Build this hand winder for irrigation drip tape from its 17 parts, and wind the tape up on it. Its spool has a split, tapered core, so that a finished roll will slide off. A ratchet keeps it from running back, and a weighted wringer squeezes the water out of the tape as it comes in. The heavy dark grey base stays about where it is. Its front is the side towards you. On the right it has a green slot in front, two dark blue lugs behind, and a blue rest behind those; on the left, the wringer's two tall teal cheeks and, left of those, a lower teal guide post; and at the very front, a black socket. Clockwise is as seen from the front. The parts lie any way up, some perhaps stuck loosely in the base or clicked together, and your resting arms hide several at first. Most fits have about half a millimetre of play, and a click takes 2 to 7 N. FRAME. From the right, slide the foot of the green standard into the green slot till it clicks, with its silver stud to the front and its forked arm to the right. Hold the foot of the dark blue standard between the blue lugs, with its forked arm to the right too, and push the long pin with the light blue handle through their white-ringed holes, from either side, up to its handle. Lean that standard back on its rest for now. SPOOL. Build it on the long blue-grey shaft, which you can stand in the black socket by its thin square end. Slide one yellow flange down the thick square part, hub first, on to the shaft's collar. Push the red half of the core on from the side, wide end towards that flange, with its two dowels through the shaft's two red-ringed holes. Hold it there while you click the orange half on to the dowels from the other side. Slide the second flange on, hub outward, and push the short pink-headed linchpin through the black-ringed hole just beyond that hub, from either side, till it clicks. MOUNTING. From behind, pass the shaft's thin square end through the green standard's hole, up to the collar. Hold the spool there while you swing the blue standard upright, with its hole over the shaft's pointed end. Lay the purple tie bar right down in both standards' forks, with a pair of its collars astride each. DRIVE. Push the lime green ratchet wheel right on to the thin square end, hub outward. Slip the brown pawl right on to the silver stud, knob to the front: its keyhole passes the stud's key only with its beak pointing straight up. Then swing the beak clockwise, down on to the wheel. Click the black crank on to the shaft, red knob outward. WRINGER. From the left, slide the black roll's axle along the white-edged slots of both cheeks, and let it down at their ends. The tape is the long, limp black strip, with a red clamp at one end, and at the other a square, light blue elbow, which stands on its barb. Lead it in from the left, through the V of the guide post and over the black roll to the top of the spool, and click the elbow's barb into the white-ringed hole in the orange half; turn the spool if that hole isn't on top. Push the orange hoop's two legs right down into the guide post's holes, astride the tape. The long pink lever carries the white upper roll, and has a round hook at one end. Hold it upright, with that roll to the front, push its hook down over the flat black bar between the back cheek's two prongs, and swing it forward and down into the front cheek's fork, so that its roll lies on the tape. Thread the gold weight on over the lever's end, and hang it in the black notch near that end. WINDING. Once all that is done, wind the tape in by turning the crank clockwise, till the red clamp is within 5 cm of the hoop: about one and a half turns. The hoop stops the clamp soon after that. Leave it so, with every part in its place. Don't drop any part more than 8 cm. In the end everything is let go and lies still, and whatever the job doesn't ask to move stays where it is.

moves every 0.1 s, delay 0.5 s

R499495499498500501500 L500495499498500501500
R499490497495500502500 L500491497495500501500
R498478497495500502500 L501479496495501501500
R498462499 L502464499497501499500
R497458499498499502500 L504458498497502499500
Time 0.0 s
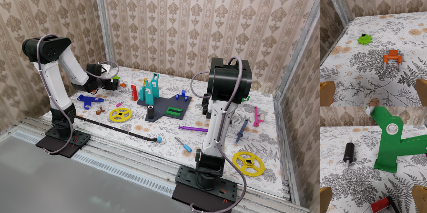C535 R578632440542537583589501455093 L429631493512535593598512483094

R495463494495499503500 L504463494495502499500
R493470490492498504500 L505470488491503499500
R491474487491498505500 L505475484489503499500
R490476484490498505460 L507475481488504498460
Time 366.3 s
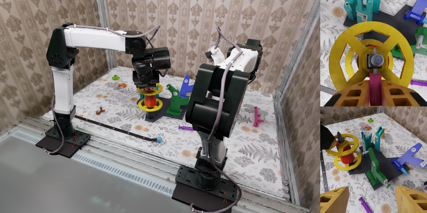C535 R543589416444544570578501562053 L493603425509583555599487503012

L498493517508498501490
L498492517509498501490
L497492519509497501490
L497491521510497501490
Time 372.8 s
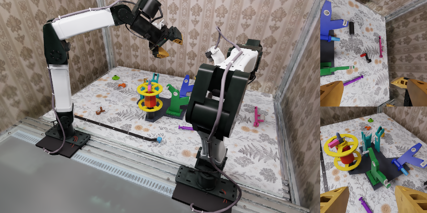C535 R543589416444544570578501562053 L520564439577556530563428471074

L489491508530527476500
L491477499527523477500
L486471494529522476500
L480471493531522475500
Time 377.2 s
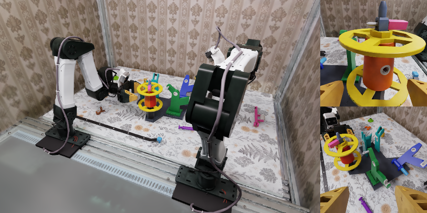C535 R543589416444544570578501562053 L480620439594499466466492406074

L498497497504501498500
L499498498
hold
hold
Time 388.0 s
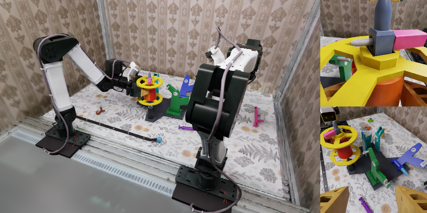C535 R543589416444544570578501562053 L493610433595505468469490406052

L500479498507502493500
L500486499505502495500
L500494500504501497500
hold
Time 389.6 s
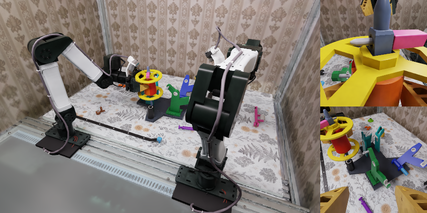C535 R543589416444544570578501562053 L493603432594501466466498406052

L501502500
L501502500
L500503500
L500503500
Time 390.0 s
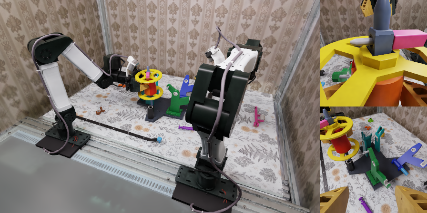C535 R543589416444544570578501562053 L493602432594501466466499406051

L500503500
L501503500
L500503500
hold
hold
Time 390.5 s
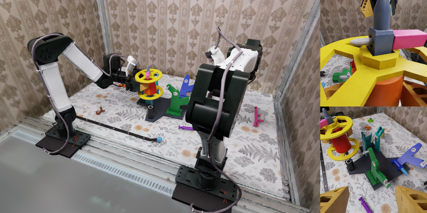C535 R543589416444544570578501562053 L493602432594500466466500406051

hold
L499494500498500502490
L498488499495500505490
L500475504493499506490
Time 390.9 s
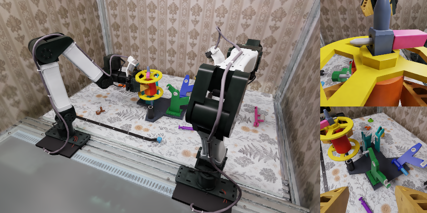C535 R543589416444544570578501562053 L493603432594500466466498406051

L500462507492498506490
L506463513488497507490
L510473518482495511490
L513489522476494515490
L514499524473493517490
L516506528472492518490
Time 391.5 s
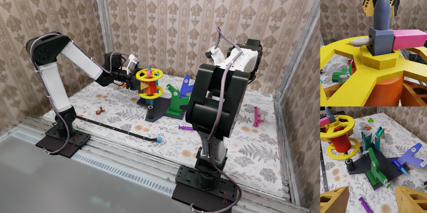C535 R543589416444544570578501562053 L494599433594502465465494406051

L518511530471491519490
L517510530471490519490
L517507530472490518490
L515506528473490518490
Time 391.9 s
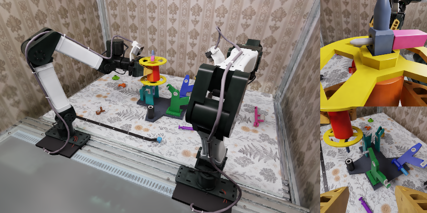C535 R543589416444544570578501562053 L497587437594502466467482407051

L515507528473490517490
L514509527473490518490
L513510527473490518490
L512511527473489518490
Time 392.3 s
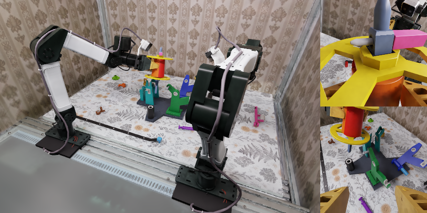C535 R543589416444544570578501562053 L503587444595507468475456414051

L511510526473489517490
L511511524473489517490
L510511524473489517490
L509511523473489517490
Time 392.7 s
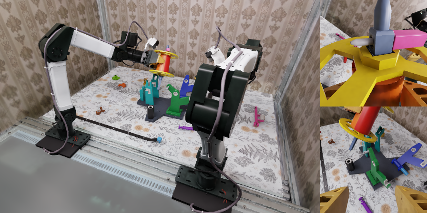C535 R543589416444544570578501562053 L509586450595512472486435425051

L508512522473489517490
L507513521473489517490
L507513521474489517490
L506515520474489517490
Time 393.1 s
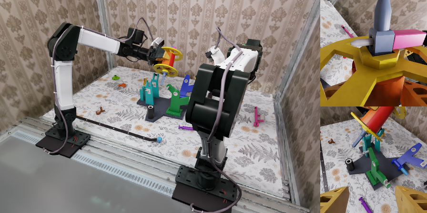C535 R543589416444544570578501562053 L514586457595519475501419442051

L504515519474489517490
L503519517474489518490
L503523516475490519490
L509532515482493519490
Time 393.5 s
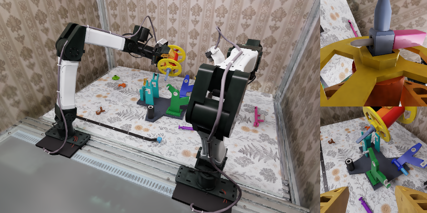C535 R543589416444544570578501562053 L518587462594525478515408463051

L514540513487497518490
L515544510491500517490
L514549504494503514490
L512547498497506512490
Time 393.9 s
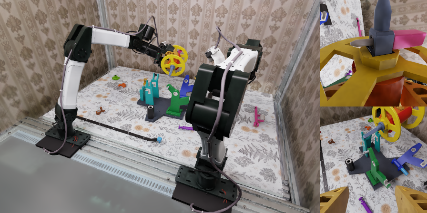C535 R543589416444544570578501562053 L522589468593532479529405485051

L511541493500508509490
L507527490501507507490
L504522489501507505490
L502518490502506503490
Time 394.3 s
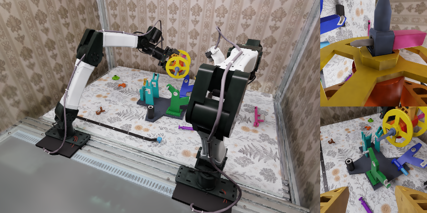C535 R543589416444544570578501562053 L528597475589541479541409497051

L503518492502506502490
L502516491501505502490
L502516491500505502490
L501513490500505502490
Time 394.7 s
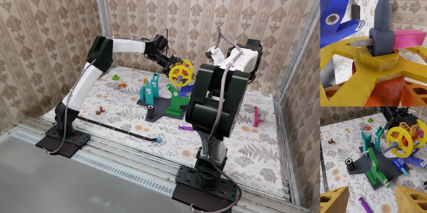C535 R543589416444544570578501562053 L532609476585547475548412497051

L501512491500505502490
L501513491500505502490
L501511490500505502490
L500511489499505502490
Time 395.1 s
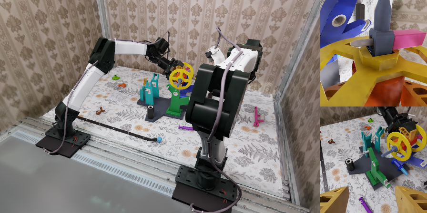C535 R543589416444544570578501562053 L533613476584548474549413495051

L499511489499504503490
L499509489499504502490
L499508490499504502490
L499507490499504502490
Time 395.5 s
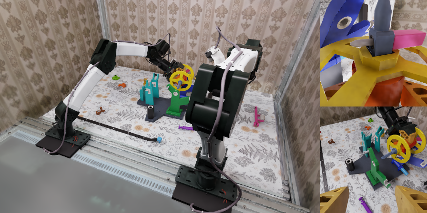C535 R543589416444544570578501562053 L533616476583549473549413494051

L499507490499504502490
L499507490498504502490
L499507490498504502490
L499506490498503502490
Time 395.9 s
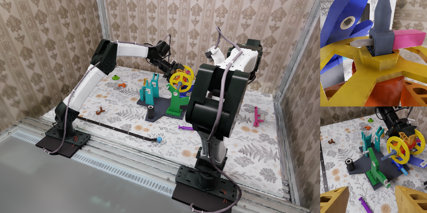C535 R543589416444544570578501562053 L533617476583549473549413493051

L498503492498503502490
L498500494
L498499497
L499499499
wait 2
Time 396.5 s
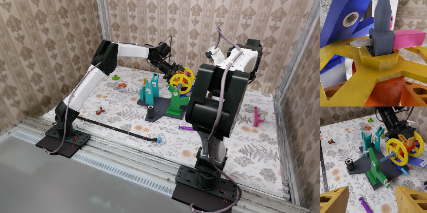C535 R543589416444544570578501562053 L534619475581550471550414492051

hold
hold
hold
hold
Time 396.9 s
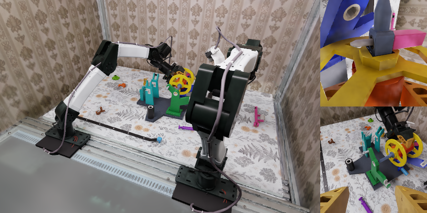C535 R543589416444544570578501562053 L533619473580551470551415492051

hold
hold
hold
L500496501501499499490
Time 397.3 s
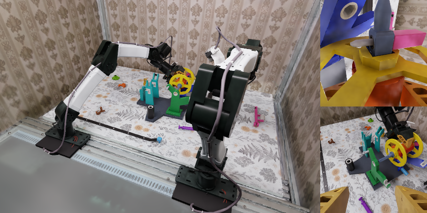C535 R543589416444544570578501562053 L533619473581551469551414492051

L499493500501499498490
L499491500502500497490
L499491500502500498490
L499491499502499498490
L499490499502499498490
L498491498502499498490
L498490497502499498490
L497489496502499497490
L498485496503499497490
L498483495503499497490
L498484496503499498490
L497486495
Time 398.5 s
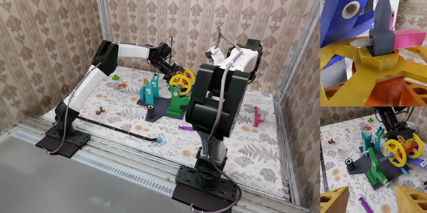C535 R543589416444544570578501562053 L533620473580551469551414493051

L498487495502499499490
L498487496
L498485497503498499490
L498485497503498499490
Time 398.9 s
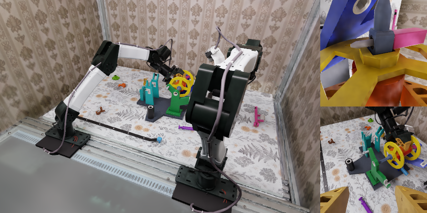C535 R543589416444544570578501562053 L533622472580550467551414493051

L498485497503498499490
L498485497503498499490
L499484499503498499490
L500484499503499499490
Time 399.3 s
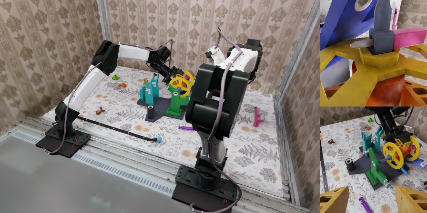C535 R543589416444544570578501562053 L532623472580550467551414494051

L501486498
L501492498
L501498499
L500502501
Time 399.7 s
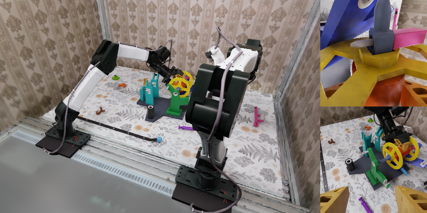C535 R543589416444544570578501562053 L532623471580550468551414494051

L499504503
L499504503
L499504503
L499504503
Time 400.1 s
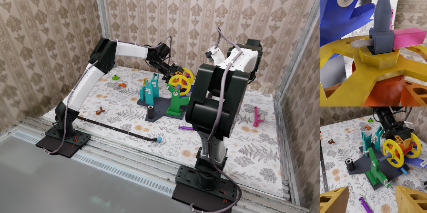C535 R543589416444544570578501562053 L532618470581550469550414491051

L499503502
L499503502
L499503502
L499503501
L500503500
L500503500
L500503500
L500503500
L500502500
L500502500
L500500499
L501497497500501499490
L501494496500502498490
L500492496500502498490
L500492494500502498490
L499493491500503498490
L499493488500503498490
L498493486500503498490
L498492486500503498490
L499488485502504496490
L499487484503504496490
L500487485503504496490
L500487484503504496490
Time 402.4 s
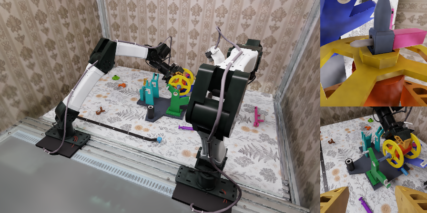C535 R543589416444544570578501562053 L532619470580551468551414492051

L499487485503504495490
L499486486504504495490
L500486486504504495490
L500487486504504495490
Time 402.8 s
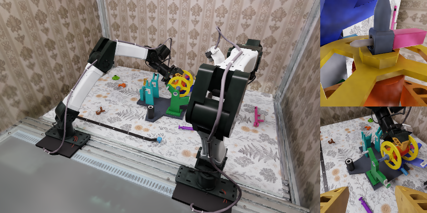C535 R543589416444544570578501562053 L531620468579551467552415494051

L500487487504504495490
L499487487504504495490
L499487486504504495490
L498488485504503495490
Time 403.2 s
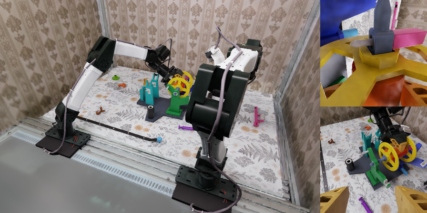C535 R543589416444544570578501562053 L531620465579551466553415494051

L498488484504503495490
L498489485503503496490
L498489486503503496490
L498490487503503496490
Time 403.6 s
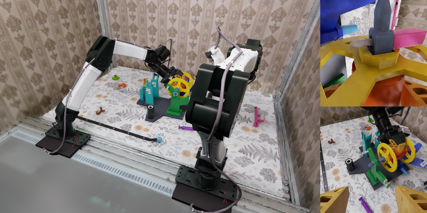C535 R543589416444544570578501562053 L530620463579551466552415494051

L497492486502503496490
L497494485501503498490
L496496484500503499490
L496497482499504499490
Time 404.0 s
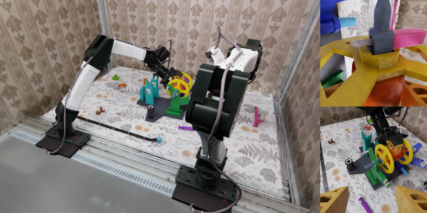C535 R543589416444544570578501562053 L529620460579551465552415493051

L496497480498504500490
L496498478498505500490
L496498476497506500490
L495498475497506500490
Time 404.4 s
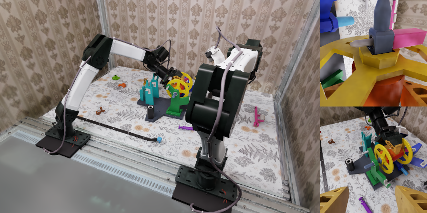C535 R543589416444544570578501562053 L529619460580550466550414492051

L495498476497506500490
L495497477497506500490
L496497477497506499490
L496497476497506499490
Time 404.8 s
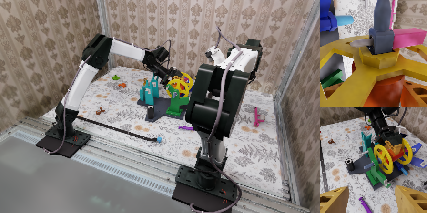C535 R543589416444544570578501562053 L529619459580550465550414492051

L496496475496507499490
L496497473496507500490
L496497471495508500490
L495497469495508500490
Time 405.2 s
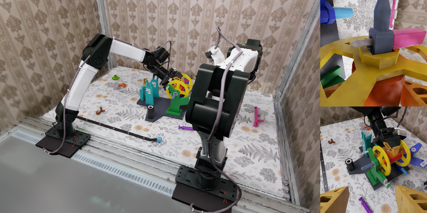C535 R543589416444544570578501562053 L529620457579550464551414493051

L495497467494509500490
L495497465493509500490
L500500500500500500490
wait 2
L500499498
R500495495498499502500 L500500498
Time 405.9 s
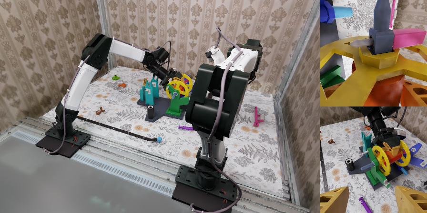C535 R543589416444544570578501562053 L529619457579549464550414492051

R499489489496498504500 L500500498
R509478493500499502500 L500500498
R518470500504499500500 L500500498
R519487513503499503500 L500499498
R515505523500497507500
R511519527497497510500
R512522532497497510485
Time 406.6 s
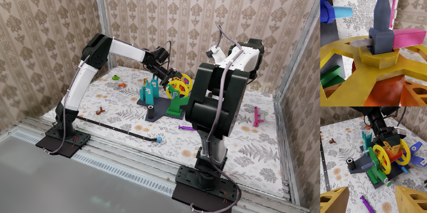C535 R544587415444545570579502562053 L529619457579549464550414492051

R510522535498497509485
R507522534499497509492
R507522535499497509500
R507523536499498510500
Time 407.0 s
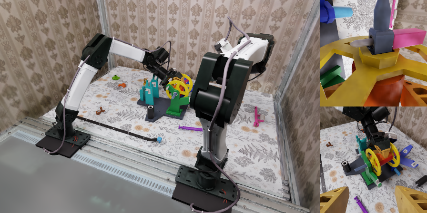C535 R550584419444543571579503561053 L529619457579549464550414492051

R507524535498498510500
R507524536498498510500
R507523537498498510500
R507520537499497510500
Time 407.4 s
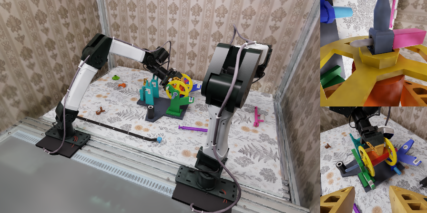C535 R554593428439542568578513562039 L529619457579549464550414492051

R508520538498497510500
R507521538498497510500
R506521536498498510500
R505524535497498511500
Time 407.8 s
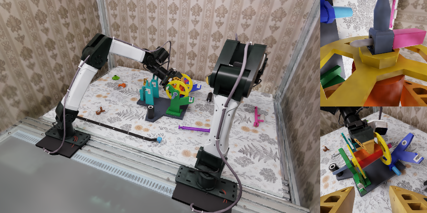C535 R557603438435539565576524561039 L529619457579549464550414492051

R505525535496498512500
R505524535496497512500
R505524535497497511500
R505524535497497510500
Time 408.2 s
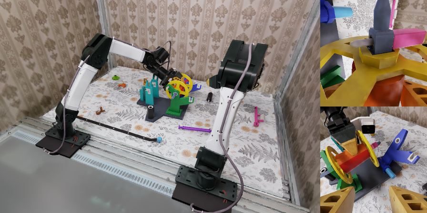C535 R561611448431537563573533560039 L529619457579549464550414492051

R505524534498497510500
R501518525498498508500
R498518521498498507500
R496516520498498506500
